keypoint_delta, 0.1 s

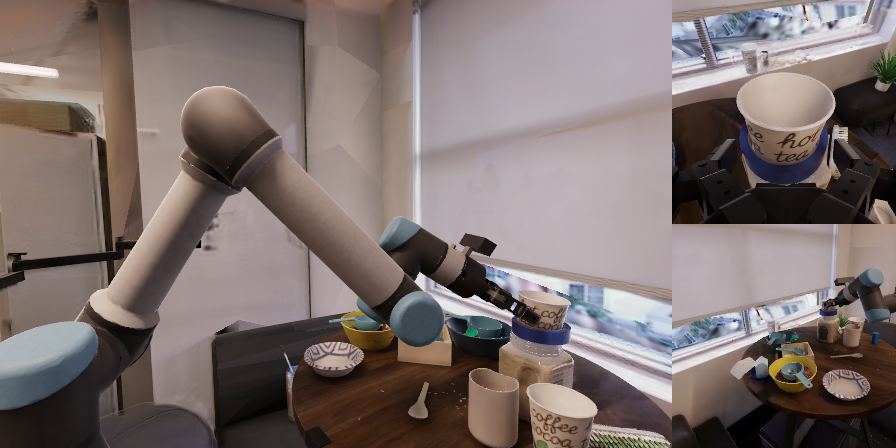R 355 212 624, 85 53 0, 0 0 -100, 85. Camera 414, 0 6 100, 100 1 0

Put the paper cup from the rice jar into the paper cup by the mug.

R526505500500501505500500496
